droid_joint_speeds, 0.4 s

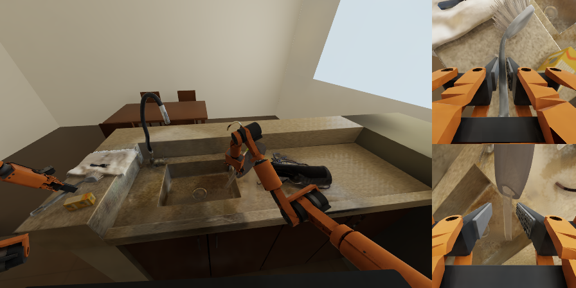R joints 158 -101 -112 -64 3 110 63, 609 -112 233, 41 -8 -91, -59 -78 -20, 42. L joints -119 -52 73 -115 -59 125 15, 450 591 318, 37 -21 -91, -50 -87 0, 12. Torso joints 90. Base. Camera 53 0 792, 83 -2 -56, -3 -100 -1

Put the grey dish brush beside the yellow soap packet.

[0.00, 0.00, 0.00, 0.00, 0.00, 0.00, 0.00, 0.40, 0.08, -0.02, -0.02, -0.01, 0.04, -0.05, 0.04, 0.48, 0.000, 0.000, 0.000, 0.000]
